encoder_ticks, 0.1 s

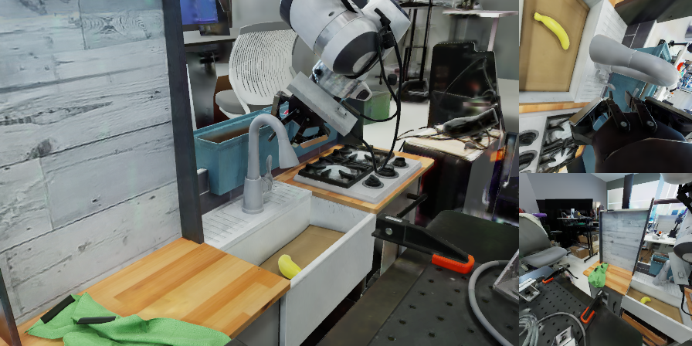R joints -26 68 -7 -70 75 149 -24, 718 -382 143, 60 12 -79, 71 38 60, 30. Camera 180 321 434, 60 -71 -38, -76 -64 0
1752,2824,1967,1256,2903,3747,1777,30

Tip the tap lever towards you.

1760,2852,1965,1285,2902,3758,1801,30
